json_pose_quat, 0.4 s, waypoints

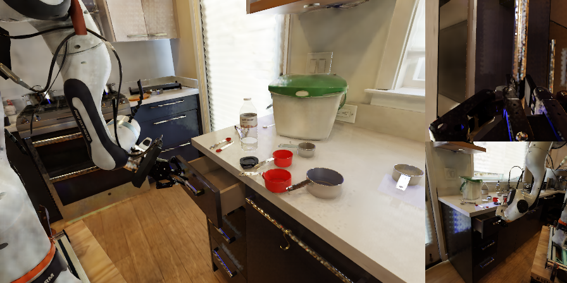R 456 78 -77, 62 -49 -62, -64 15 -75, 17. Camera 80 -479 372, 64 65 -41, 69 -72 -8
{"arm": {"position": [0.456, 0.078, -0.077], "rotation": [0.131, -0.504, 0.745, -0.417], "gripper": 0.017}}

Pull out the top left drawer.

{"arm": {"position": [0.367, 0.101, -0.077], "rotation": [0.142, -0.498, 0.748, -0.415], "gripper": 0.000}}
